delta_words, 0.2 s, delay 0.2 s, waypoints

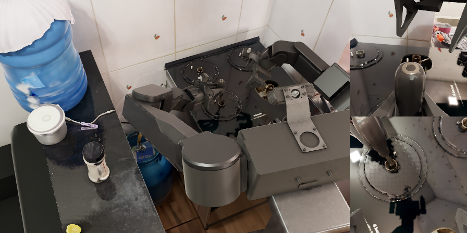R 279 1007 976, -55 83 7, 13 -1 99, 99. L 169 1033 941, 86 12 49, 49 0 -87, 25. Camera 1148, 0 79 61, 100 1 0

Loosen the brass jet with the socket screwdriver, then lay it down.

R right 0 tipaway 0 L right 7 down 6 tipnear 1 tipleft 2 close 25
